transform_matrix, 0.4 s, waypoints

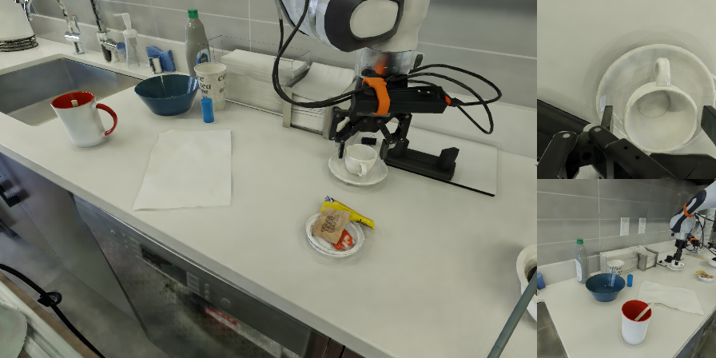R 600 -329 45, 0 0 -100, -48 88 0, 82. Camera 66 -427 399, 67 40 -63, 51 -86 0
matrix: -0.878 -0.478 0.003 0.600 -0.478 0.878 -0.004 -0.329 0.000 -0.005 -1.000 0.045; gripper: 0.082

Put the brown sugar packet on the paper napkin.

matrix: -0.920 -0.389 0.047 0.571 -0.391 0.920 -0.031 -0.328 -0.031 -0.047 -0.998 0.087; gripper: 0.070
